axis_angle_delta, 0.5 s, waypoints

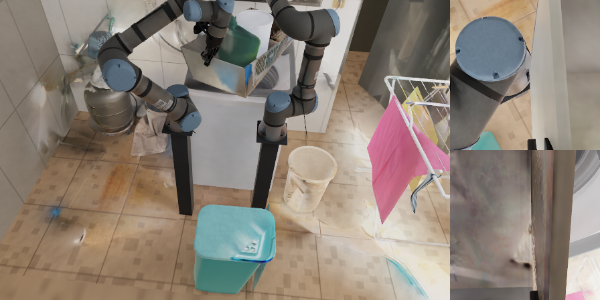R 462 -238 1225, -13 -22 -97, 90 -44 -2, 9. L 1 98 1230, 11 25 -96, 89 -45 -2, 9. Camera -1357 -90 2103, 69 4 -73, 10 -99 4

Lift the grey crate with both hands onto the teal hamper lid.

right position: -4.9 11.1 -0.5; rotation: -0.02 -0.01 1.00 17.7; gripper: 0.0
left position: -13.1 -4.2 -0.6; rotation: 0.02 0.02 1.00 17.4; gripper: 0.0
